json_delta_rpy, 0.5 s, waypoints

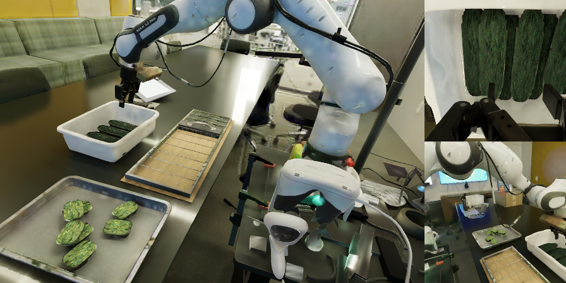R 787 -44 176, 19 2 -98, -9 100 1, 59. Camera 123 716 586, 28 -82 -50, -92 -38 12

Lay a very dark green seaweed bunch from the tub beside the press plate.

{"arm": {"position": {"x": 16.1, "y": 12.1, "z": -11.9}, "rotation": {"roll": -0.3, "pitch": -0.3, "yaw": -0.2}, "grip": 0.66}}
